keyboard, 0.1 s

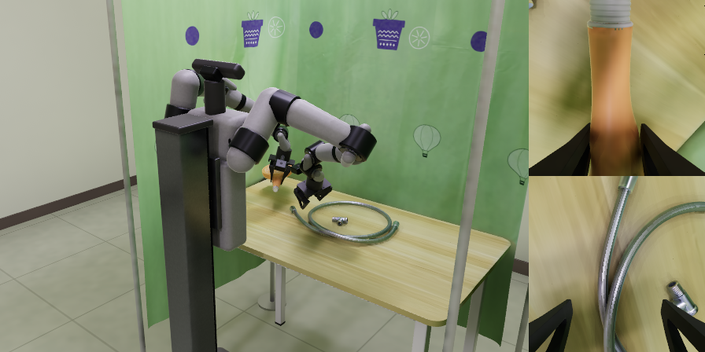R 162 717 1699, -6 89 44, 82 -21 53, 72. L 49 731 1950, -23 97 -2, -97 -23 11, 38. Camera 823, 0 34 94, 100 0 0

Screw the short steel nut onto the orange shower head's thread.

R> a2 f1 w6 i2 e1 x1 L> a1 r4 w2 q1 x38
